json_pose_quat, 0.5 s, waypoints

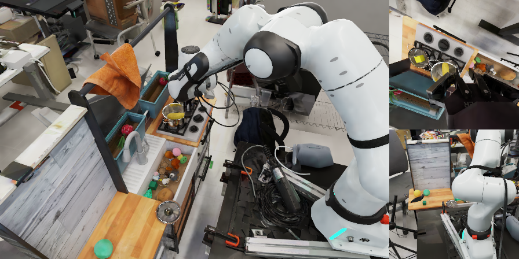R 621 -326 146, 10 -8 -99, -45 88 -11, 38. Camera 279 460 926, 25 -65 -72, -93 -36 0
{"arm": {"position": [0.621, -0.326, 0.146], "rotation": [0.041, -0.236, 0.970, -0.049], "gripper": 0.038}}

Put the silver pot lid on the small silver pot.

{"arm": {"position": [0.575, -0.168, 0.068], "rotation": [0.088, -0.295, 0.951, -0.001]}}
